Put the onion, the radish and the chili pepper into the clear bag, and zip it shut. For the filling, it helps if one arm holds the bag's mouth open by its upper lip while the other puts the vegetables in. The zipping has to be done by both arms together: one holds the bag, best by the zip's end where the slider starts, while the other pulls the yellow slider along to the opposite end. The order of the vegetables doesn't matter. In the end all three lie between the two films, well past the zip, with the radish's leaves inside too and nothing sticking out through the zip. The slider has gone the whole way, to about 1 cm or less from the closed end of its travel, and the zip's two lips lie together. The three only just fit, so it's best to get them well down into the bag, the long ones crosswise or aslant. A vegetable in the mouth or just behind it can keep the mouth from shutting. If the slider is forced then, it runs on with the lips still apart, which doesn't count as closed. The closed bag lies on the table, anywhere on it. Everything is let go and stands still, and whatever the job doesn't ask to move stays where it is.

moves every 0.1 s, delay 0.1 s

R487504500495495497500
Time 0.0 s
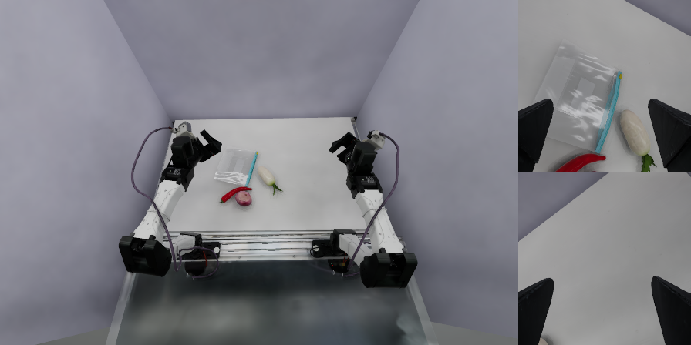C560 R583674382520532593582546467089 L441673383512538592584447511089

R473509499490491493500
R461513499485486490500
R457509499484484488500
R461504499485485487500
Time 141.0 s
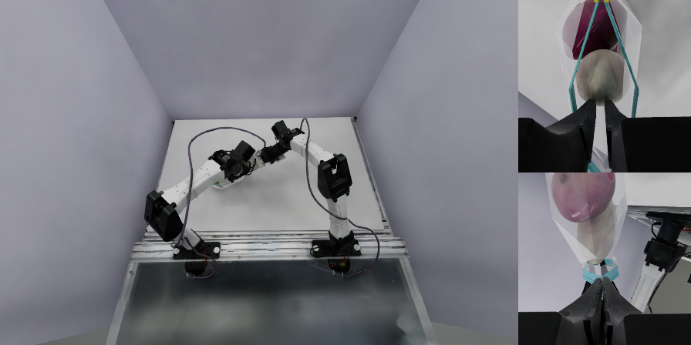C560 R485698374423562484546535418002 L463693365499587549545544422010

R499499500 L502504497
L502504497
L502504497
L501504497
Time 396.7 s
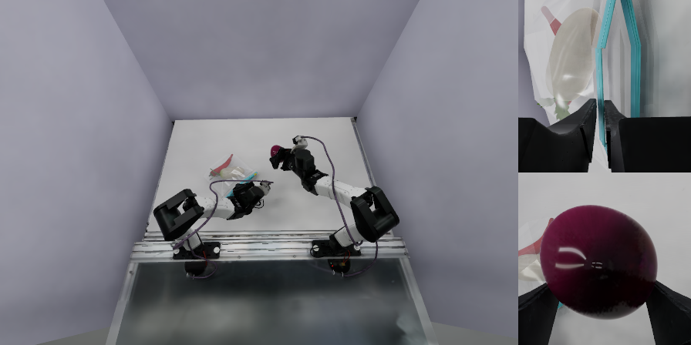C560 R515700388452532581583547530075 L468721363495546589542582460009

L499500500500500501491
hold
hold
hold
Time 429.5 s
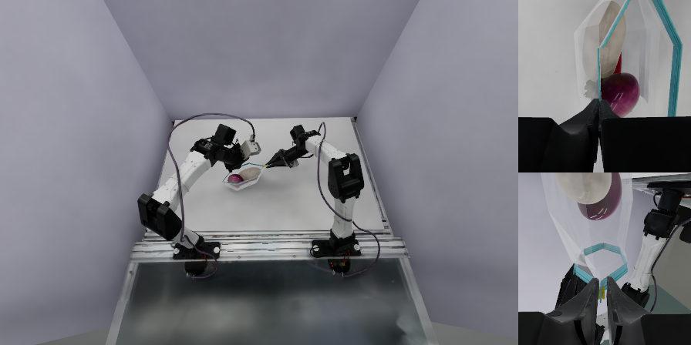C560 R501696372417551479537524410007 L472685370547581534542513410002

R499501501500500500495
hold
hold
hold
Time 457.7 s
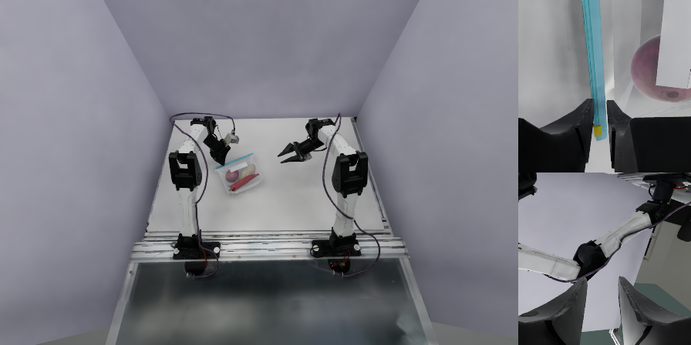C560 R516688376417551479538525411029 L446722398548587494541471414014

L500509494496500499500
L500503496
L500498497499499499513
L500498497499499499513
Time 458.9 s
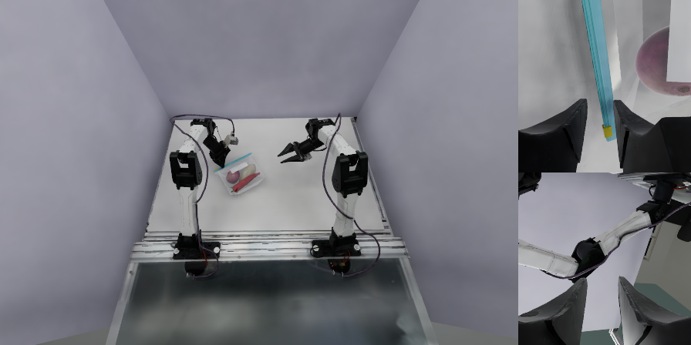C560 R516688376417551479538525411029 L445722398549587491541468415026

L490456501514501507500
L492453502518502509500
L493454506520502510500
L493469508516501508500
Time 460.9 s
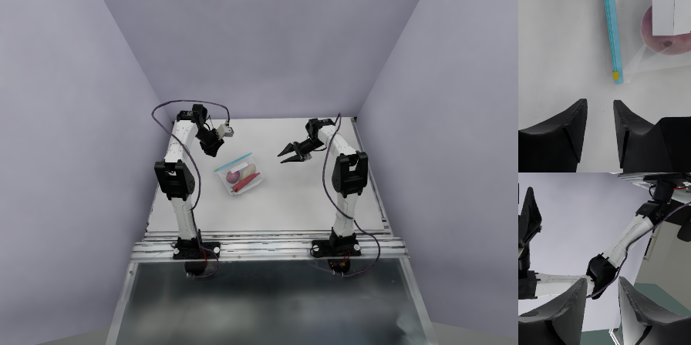C560 R516688376417551479538525411029 L440697398537591516542499409026

L499496503503499501500
L499500502
L499503501
L500503500
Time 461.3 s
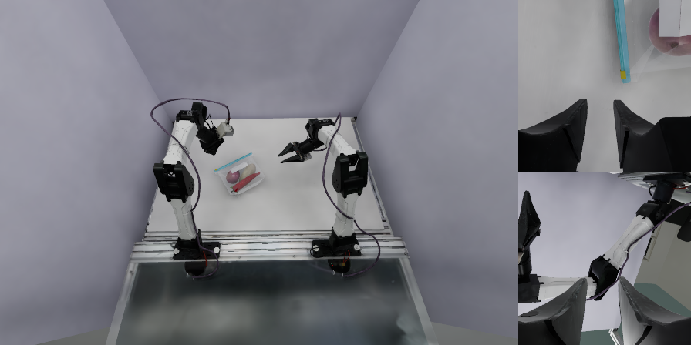C560 R516688376417551479538525411029 L439695399536591521543504410026

L500503499
L500503499
L500503499
L500503499
L500503499
L500503499
L500503499
L500503499
L500503499
L500503499
L500503500
L500502500
L500502500
L501502500
L501502500
L501502500
hold
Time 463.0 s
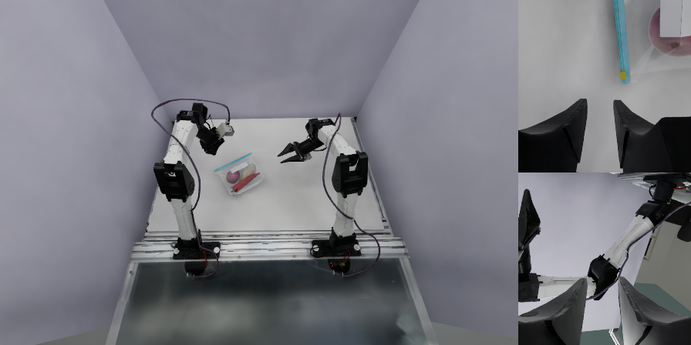C560 R516688376417551479538525411029 L439696399535591520543503410026

done
